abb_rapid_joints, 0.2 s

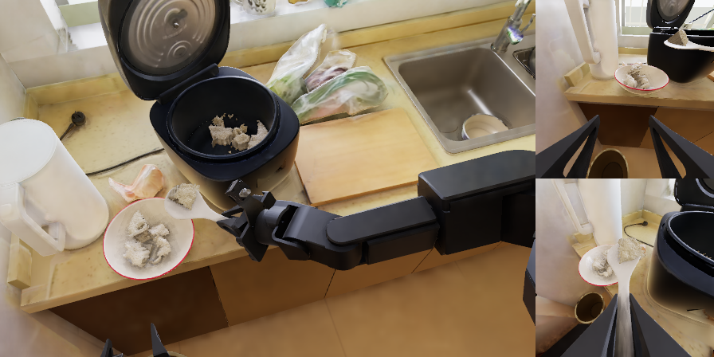R joints -62 25 96 -107 -67 -36 17, 445 57 158, 58 66 -48, 75 -66 0, 15. L joints -28 1 10 119 4 -5 -15, 307 253 89, 97 7 -24, 7 -100 0, 70. Camera 113 71 773, 54 -15 -83, -27 -96 0
T_ROB_R: MoveAbsJ [-62.2,25.2,96.3,-106.9,-67.5,-36.3,17.3], vmax, fine, tool0;
T_ROB_R: g_MoveTo 15.5;
T_ROB_L: MoveAbsJ [-28.4,0.7,10.0,118.9,4.0,-5.0,-14.9], vmax, fine, tool0;
T_ROB_L: g_MoveTo 70.0;

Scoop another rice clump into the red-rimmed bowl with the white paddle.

T_ROB_R: MoveAbsJ [-59.8,23.1,98.5,-105.1,-67.3,-36.3,17.5], vmax, fine, tool0;
T_ROB_R: g_MoveTo 0.0;
T_ROB_L: g_MoveTo 70.4;
